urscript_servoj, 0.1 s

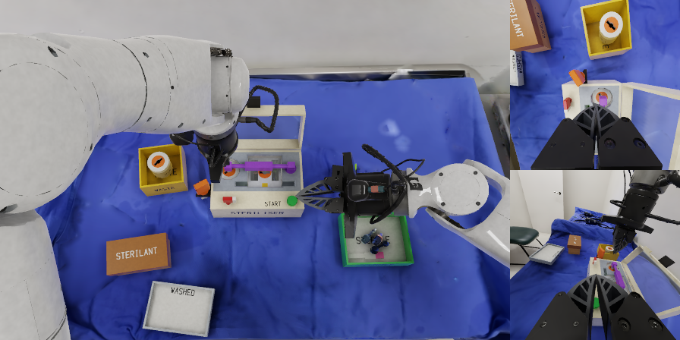R joints -53 -15 24 -113 40 -12 39, 327 -71 165, 11 92 -38, 98 -3 22, 0. L joints -41 -91 69 -94 89 -20 37, 411 84 138, -2 1 -100, 100 -2 -2, 0. Camera 115 21 825, 37 0 -93, -1 -100 0
servoj([-0.9240, -0.2553, 0.4131, -1.9721, 0.7030, -0.2016, 0.6726]) # right
rq_move(255) # right
servoj([-0.7154, -1.5937, 1.2040, -1.6436, 1.5509, -0.3513, 0.6451]) # left
rq_move(255) # left

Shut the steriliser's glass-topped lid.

servoj([-0.7270, -1.5906, 1.2011, -1.6515, 1.5491, -0.3513, 0.6500]) # left
